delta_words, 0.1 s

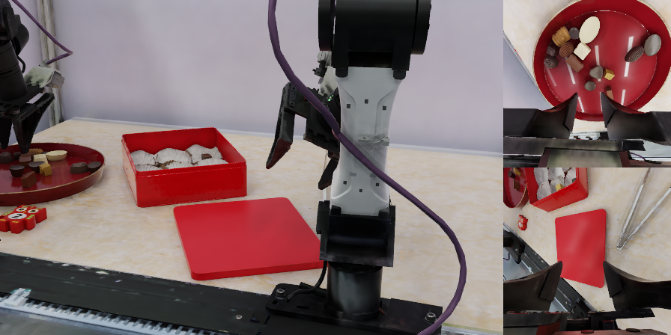R 70 322 940, -47 68 57, 88 44 19, 86. L -454 367 1219, 13 95 27, 89 0 -45, 49. Camera 435, 0 32 95, 100 0 0

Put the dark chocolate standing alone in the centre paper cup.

R right 0 tipaway 0 close 1 L near 3 tipnear 1 open 1
